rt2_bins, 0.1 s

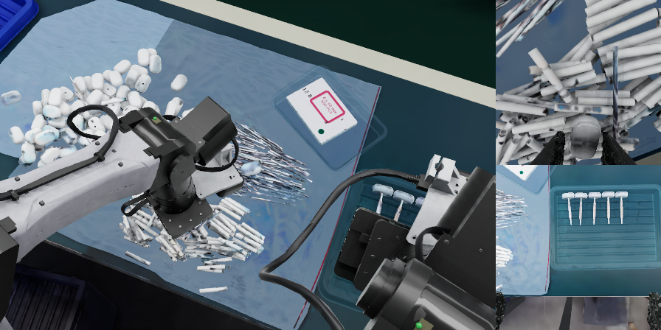R 273 -228 312, 48 -1 -88, -2 -100 1, 94. L 297 67 55, 1 0 -100, -58 -81 0, 28. Camera 66 -131 890, 38 15 -91, 37 -93 0

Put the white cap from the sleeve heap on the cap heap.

0 128 128 128 128 128 128 0 128 128 128 128 128 128 197
